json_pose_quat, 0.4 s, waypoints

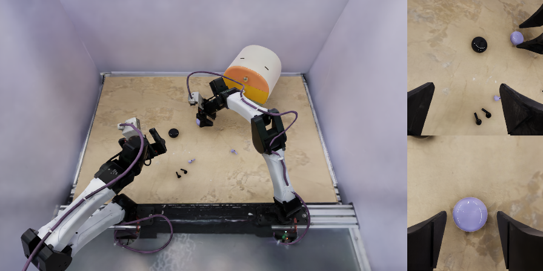R 448 20 36, 3 72 -70, 100 -2 2, 69. L 240 211 169, 87 -4 -50, 15 -93 33, 90. Camera -156 15 951, 49 -1 -87, 0 -100 1
{"right": {"position": [0.448, 0.020, 0.036], "rotation": [0.267, -0.656, -0.647, -0.285], "gripper": 0.069}, "left": {"position": [0.240, 0.211, 0.169], "rotation": [0.107, 0.853, 0.150, 0.488], "gripper": 0.090}}

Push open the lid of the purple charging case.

{"right": {"position": [0.447, 0.020, 0.022], "rotation": [0.264, -0.662, -0.646, -0.274], "gripper": 0.065}, "left": {"position": [0.241, 0.211, 0.170]}}
